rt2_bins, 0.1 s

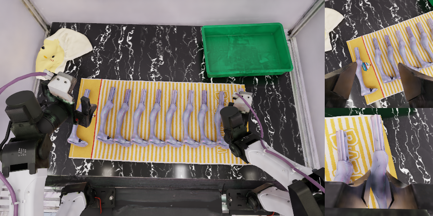R 321 -263 47, 76 -36 -54, -27 -93 24, 26. L 291 286 258, 79 -33 -51, -38 -93 1, 86. Camera 63 40 911, 31 0 -95, 1 -100 1

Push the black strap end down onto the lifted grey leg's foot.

0 128 128 128 128 128 128 255 128 128 128 128 128 128 0
